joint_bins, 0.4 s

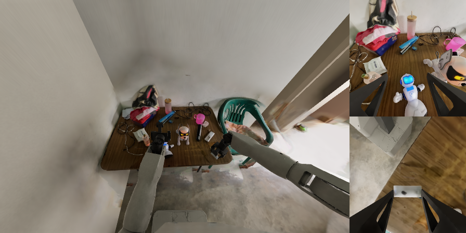R joints -37 -48 67 75 17 18 68, 511 -281 43, -20 25 -95, 79 61 -1, 62. L joints -4 4 -11 -107 12 43 -17, 604 149 220, 85 1 -53, 1 -100 0, 88. Torso joints -205. Base. Camera 158 58 865, 69 -1 -73, 0 -100 1

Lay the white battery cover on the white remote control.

140 121 116 137 110 81 116 159 128 128 128 128 128 128 128 255 128 128 128 128
